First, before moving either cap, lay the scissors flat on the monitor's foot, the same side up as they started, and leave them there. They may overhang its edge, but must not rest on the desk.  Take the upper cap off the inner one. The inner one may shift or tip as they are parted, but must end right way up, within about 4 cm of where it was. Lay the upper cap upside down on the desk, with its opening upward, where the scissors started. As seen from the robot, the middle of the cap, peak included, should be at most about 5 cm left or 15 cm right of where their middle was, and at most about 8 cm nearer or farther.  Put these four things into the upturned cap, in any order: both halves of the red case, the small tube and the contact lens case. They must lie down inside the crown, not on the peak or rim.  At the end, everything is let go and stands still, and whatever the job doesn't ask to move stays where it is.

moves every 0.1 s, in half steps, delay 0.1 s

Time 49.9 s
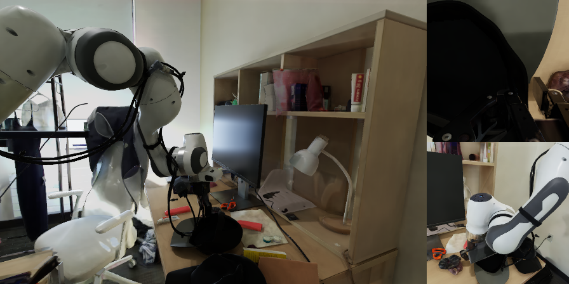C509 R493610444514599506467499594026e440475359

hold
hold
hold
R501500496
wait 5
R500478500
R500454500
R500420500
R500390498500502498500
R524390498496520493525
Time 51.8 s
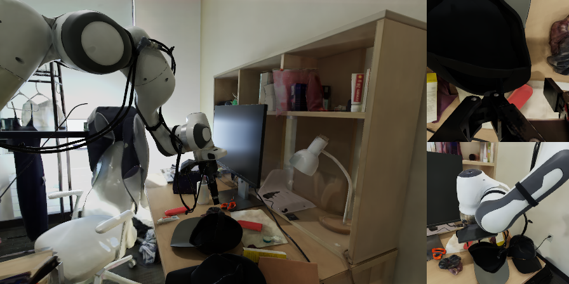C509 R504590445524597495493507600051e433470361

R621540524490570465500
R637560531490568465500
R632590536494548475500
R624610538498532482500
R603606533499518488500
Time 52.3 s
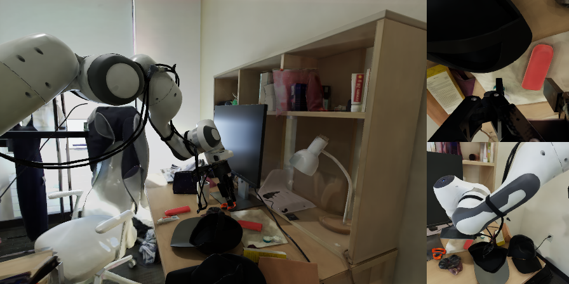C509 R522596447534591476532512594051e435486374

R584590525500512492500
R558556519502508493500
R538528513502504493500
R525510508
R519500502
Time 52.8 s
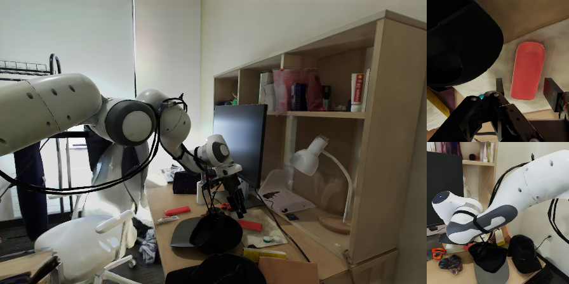C509 R532609451536590475538511592051e439507379

R516500498
R513504495
R511508493
R509508494
R505506497
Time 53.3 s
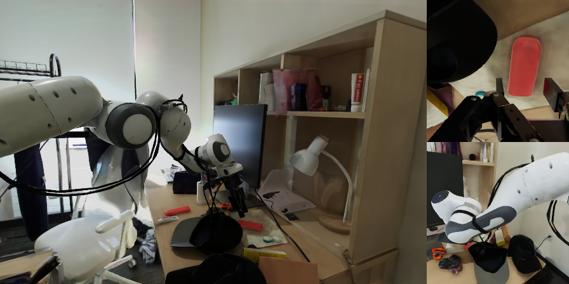C509 R533608451537590475539510592051e439509380

R504502499
hold
hold
hold
hold
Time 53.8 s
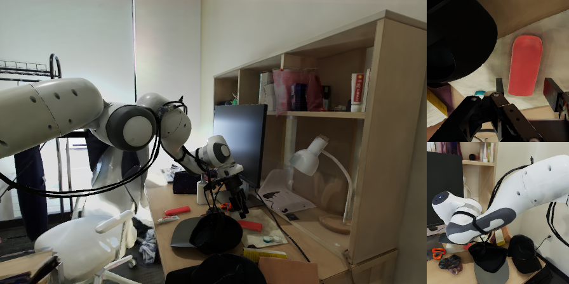C509 R534609451537589474538510592051e439510380

hold
hold
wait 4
R506514499500498500500
R514528499502496500500
R513540501
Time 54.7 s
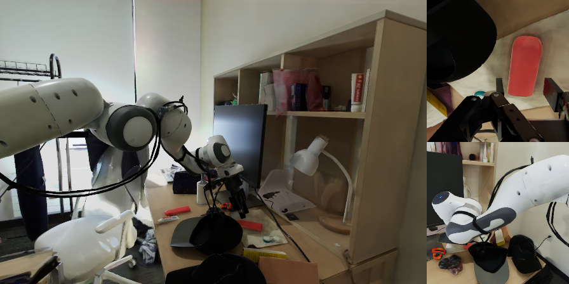C509 R534609451537589475538510592051e439510379

R514548505504494499500
R513546509504494499500
R511542512504494499500
R509530512504496499500
R510524514504496499500
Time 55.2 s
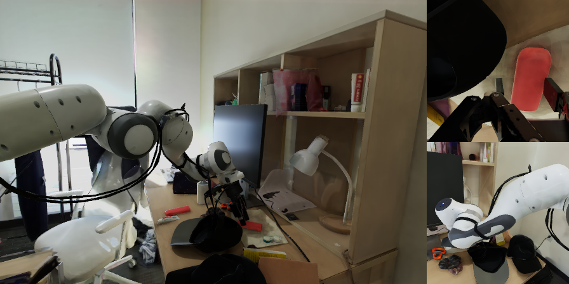C509 R535616449537589474538511592051e440514379

R510514514504496499500
R510510514504496499500
R507508513504496499500
R507506511
R505506511502494500460
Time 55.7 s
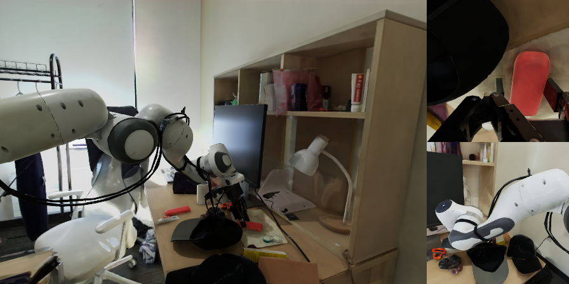C509 R535618450537589475538510592051e440517379

R505506511502494500460
R504506509502496500460
R504504507502496500462
R501504504502498500465
R500504502502498500465
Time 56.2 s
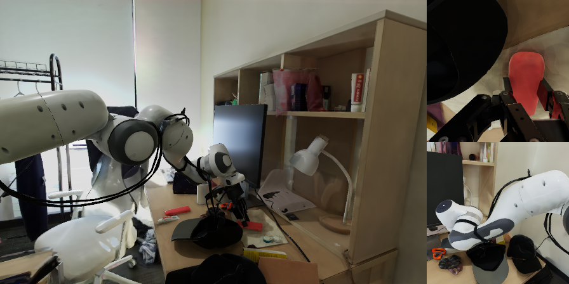C509 R536618451538590476537509593035e440518379

R500504500500500500465
R500504498
R498504499
R498504499
R498504499
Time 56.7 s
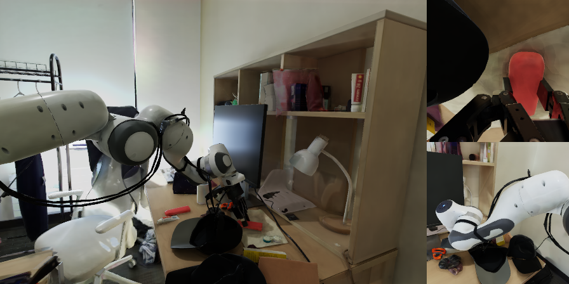C509 R536618452538590477536509593035e440518379

R498504499
R498504499
R498504499
R497504497
R497504497
R497504497
R498504499
R498504499
R498504499
R498504499
R498504499
R497504497
R497504497
R496478499
R494454499
R481418496
R469382493
R441342479500500502490
R413318465501498504490
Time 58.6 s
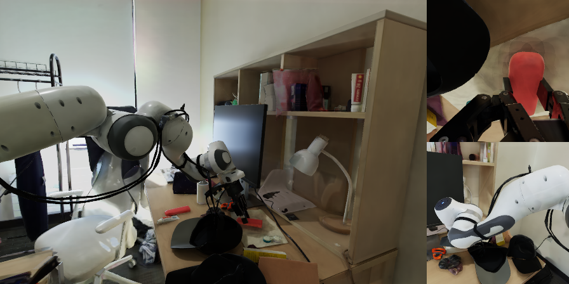C509 R536613452539589477536509593035e439512379

R375336442503484512490
R384378440503484512490
R358412413504472517490
R330458393504456524490
R312472385509440529490
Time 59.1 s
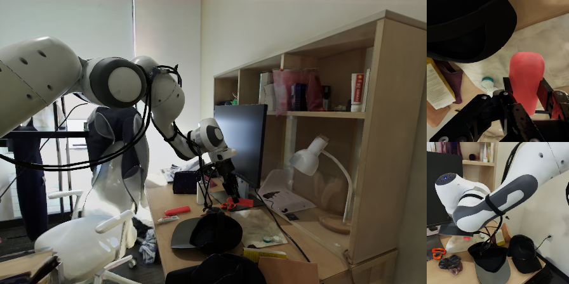C509 R523592449536592484527506596035e435483371

R301476377509434531490
R296480372509432531490
R336514394507446521490
R381542418505462511490
R439556451502480501490e485486497
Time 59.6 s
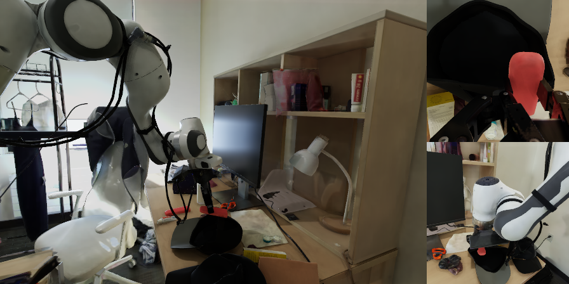C509 R496596434521598501493500600035e431464356

R483560480502490491490e498514525
R527540502500500482490
R553524516501506477490
R555514524501508471490
R550508527502506467490
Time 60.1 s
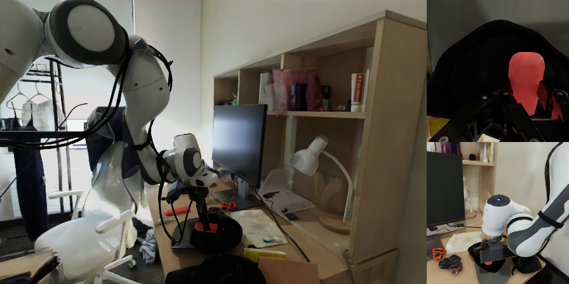C509 R496609428525597502492500600035e431466359

R532510523504502464490
R517510520504500464490
R506502517504498474490
R500494516503498485490
R497490513502498491514
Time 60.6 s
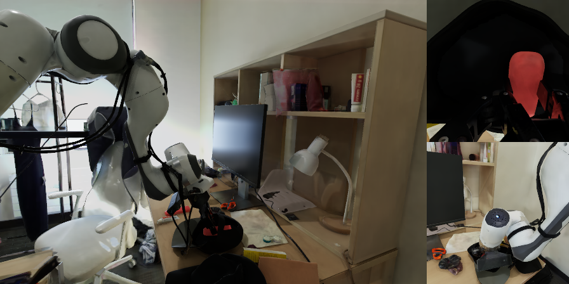C509 R502613430542591502495501600035e428471369

R498490511503498495511
R498490509503496495511
R496488509503496497505
R496486507
R496488507
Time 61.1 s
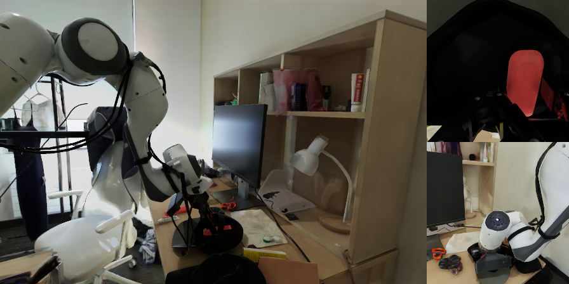C509 R502613431544590503494500600046e427472371

R497488503
R496490501
R496490499
R497492497
R495496495
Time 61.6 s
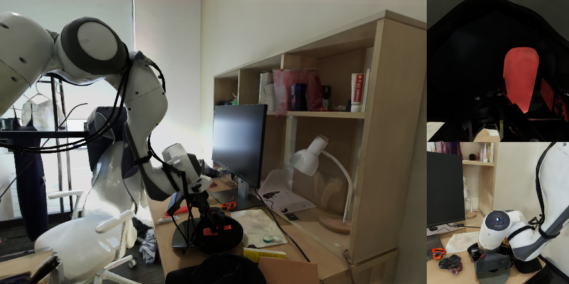C509 R502612432545589504493499600046e426471370

R494498493
R494502493
R494502493
R497500497
hold
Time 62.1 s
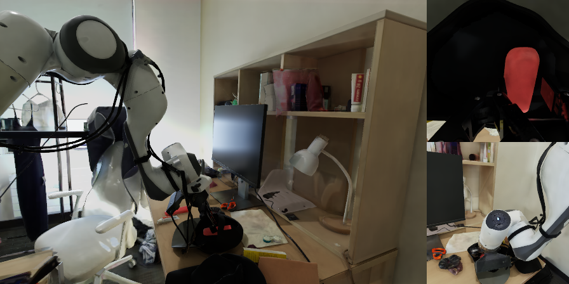C509 R501611431545589504493499600046e426471370

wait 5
R496478499
R491456498
R483418496
R476390494
R458378504497496503513
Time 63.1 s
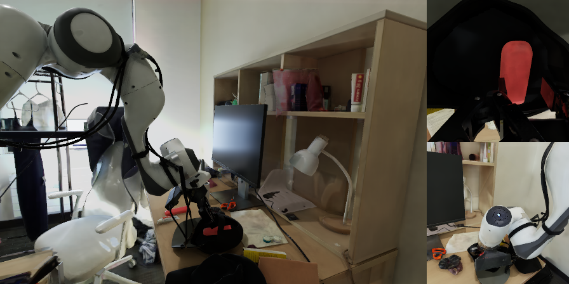C509 R500605433545589504493499600046e424467368

R440380515495492505513
R410418546494482508511
R390456574494476510500
R379492595495470512500
R378512608493468514500
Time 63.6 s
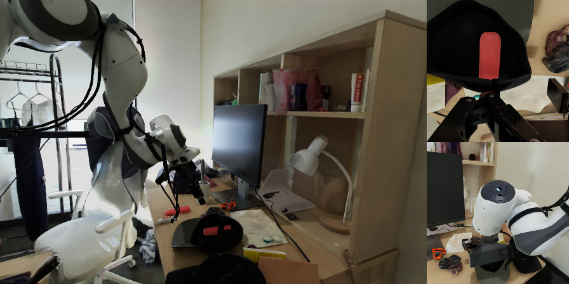C509 R487587442544590508484499599059e416456360

R382520615493466514500
R388522624493466514500
R404542632495468512500
R416562638495470512500
R456594624496478509500
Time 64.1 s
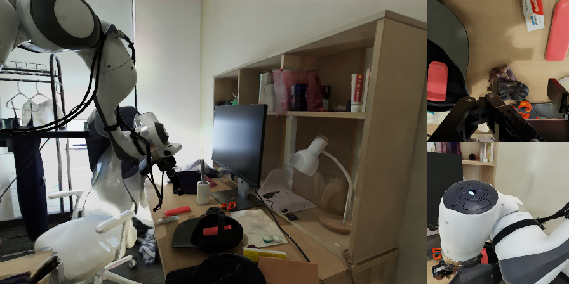C509 R463588461535593514464500593059e414458365

R490622610496486507500
R516620583498494507500
R528608565
R528574549e513574554
R524544538e501548539
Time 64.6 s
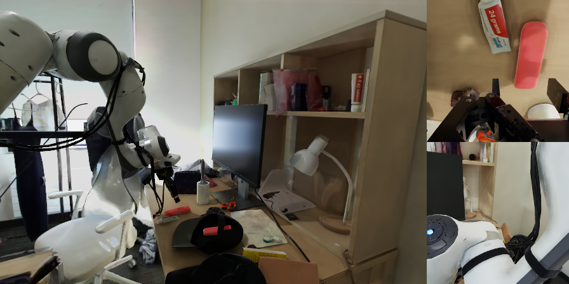C509 R459604474530594514457500590059e418471376

R514522532
R507512527
R505510521
R506514517
R506514515
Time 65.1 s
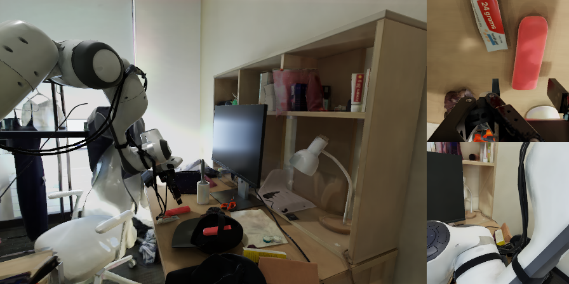C509 R460606477531594514457500590059e418475379

R503514512
R502510508
R501504504
hold
R500496498
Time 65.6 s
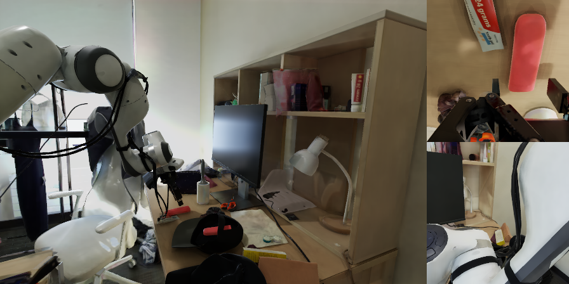C509 R461608479530594515456500590059e418477381

R500496498
R499496496
R499496496
R499496496
R499496496
R499496496
R499496496
R492512502
R488526509
R488542509
R492556508
R498556509
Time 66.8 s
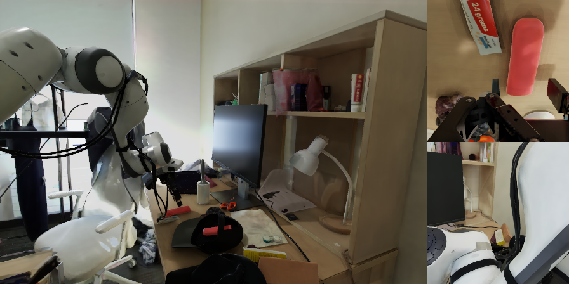C509 R459610479530594515456500590059e418478382

R504552509
R507542511
R507532513
R505522513
R503516514
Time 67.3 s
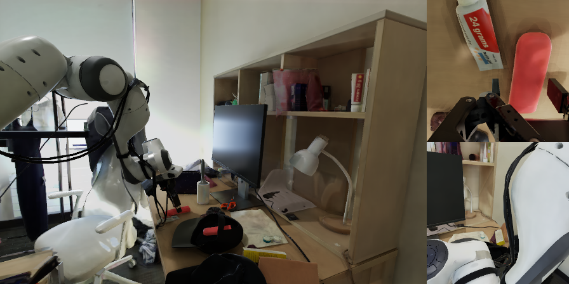C509 R459617479529595514456500590059e418482384

R503512512
R505510511
R504510509501502496460
R505508505501500496460
R503506503500500498460
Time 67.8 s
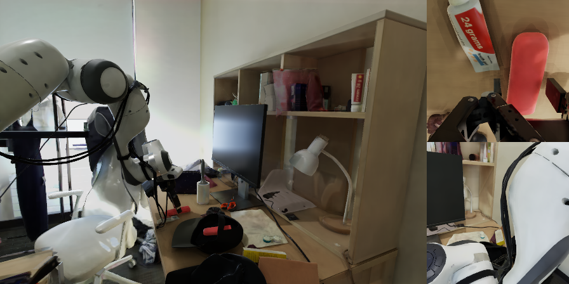C509 R459618480530594515457500590051e418483385

R502502501500500500460
R502500500500500500463
R500500498500500500463
R499500496500500500463
hold
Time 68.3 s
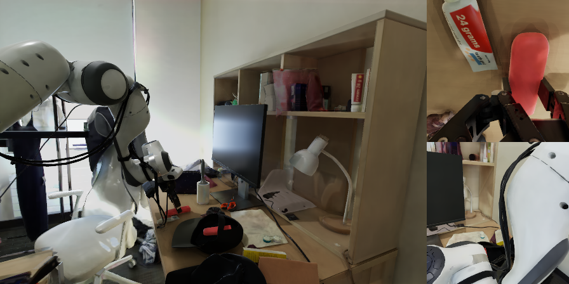C509 R460619481531594515457500590037e418484386

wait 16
R499476496
R499452496
R503416487
R509384477
R520360448
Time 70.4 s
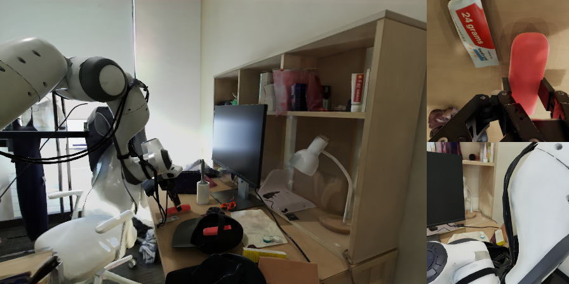C509 R460615480531594516457499590037e418480383

R529346417495502503490
R543366380492510508490
R553388355491518514490
R562426339490526519490
R565456334491530523490
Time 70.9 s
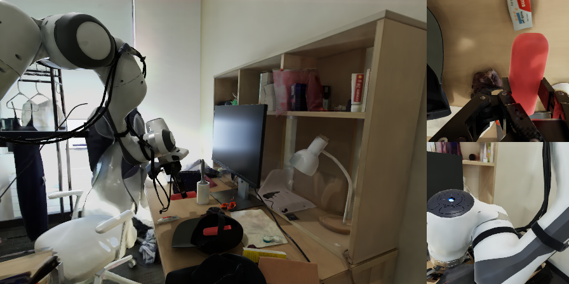C509 R469593465530595513463498593037e418464369

R567474336492534525490
R567484342492534527490
R567488350494534526490
R566490358494534526490
R551520395496526519490
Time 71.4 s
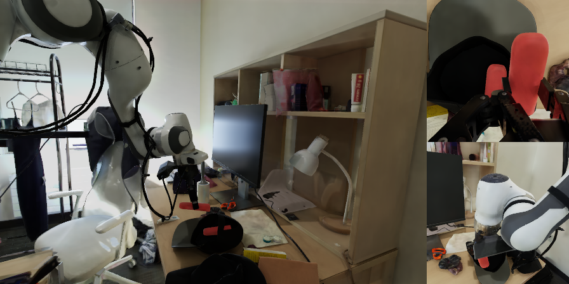C509 R485592433518598503487499599037e422457355

R535550432497518515490
R522572472500508508490
R523586503503500503490
R546574520504496493490
R568558525503492485490e531554550
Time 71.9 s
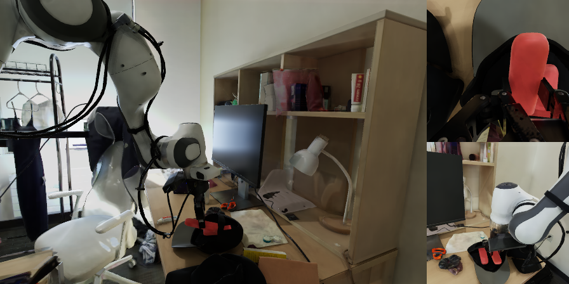C509 R491601418512599500497501600037e427459353

R573542528502494475490
R565532532503494468490
R547528532502496467490
R534526531502498465490
R525516527502498475490
